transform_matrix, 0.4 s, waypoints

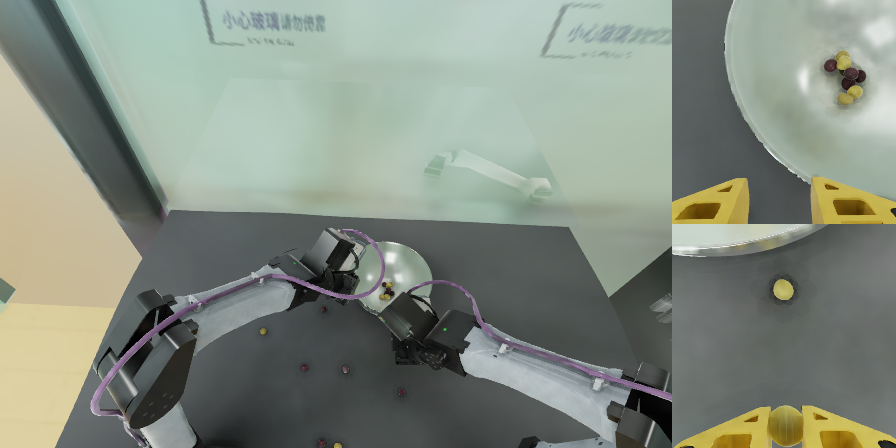R 230 -121 88, 40 0 -92, 5 -100 2, 8. L 357 25 133, 52 -35 -78, -52 -85 4, 23. Camera -74 36 826, 65 2 -76, 5 -100 2
right matrix: 0.916 0.048 0.397 0.230 0.050 -0.999 0.005 -0.121 0.397 0.016 -0.918 0.088; gripper: 0.008
left matrix: 0.676 -0.524 0.518 0.357 -0.388 -0.851 -0.354 0.025 0.626 0.038 -0.779 0.133; gripper: 0.023

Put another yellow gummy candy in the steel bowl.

right matrix: 0.916 0.064 0.396 0.232 0.058 -0.998 0.027 -0.124 0.397 -0.002 -0.918 0.118; gripper: 0.004
left matrix: 0.637 -0.469 0.612 0.345 -0.326 -0.883 -0.337 0.073 0.699 0.015 -0.715 0.063; gripper: 0.024
